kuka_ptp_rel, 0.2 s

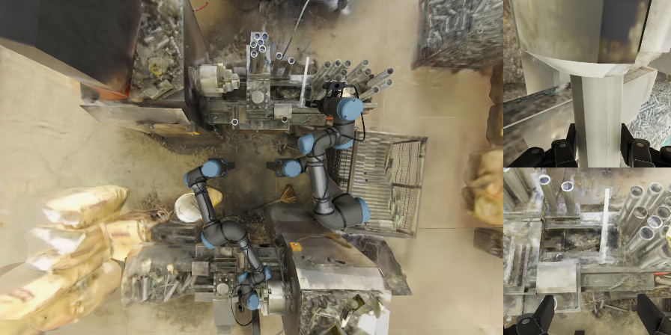R joints -74 -55 -111 -79 82 15, 372 -351 1329, 46 -3 -89, -2 -100 2, 87. L joints 117 -158 -29 -54 53 -68, -1004 96 1061, -64 33 -69, -75 -5 66, 46. Camera 51 10 2105, -4 -1 -100, 0 -100 1

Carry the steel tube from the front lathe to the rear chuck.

L: PTP_REL {A1 0.22, A2 -0.32, A3 0.46, A4 -0.27, A5 -0.11, A6 0.24}
L: GRIP(5.9)
